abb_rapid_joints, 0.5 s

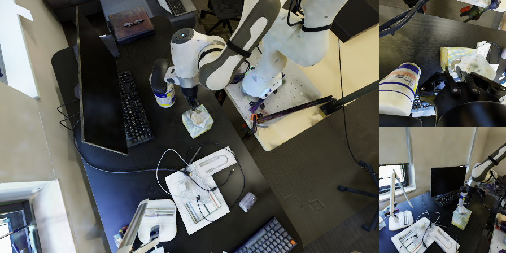R joints 14 -7 -24 -156 21 147 -28, 388 -26 162, 0 24 -97, -3 97 24, 30. Camera 562 235 873, -16 -24 -96, -87 49 2
MoveAbsJ [14.1,-6.8,-23.5,-156.1,21.2,146.6,-27.9], vmax, fine, tool0;
g_MoveTo 29.8;

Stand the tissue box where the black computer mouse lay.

MoveAbsJ [16.2,2.3,-23.2,-154.8,32.2,151.7,-36.4], vmax, fine, tool0;
g_MoveTo 29.7;
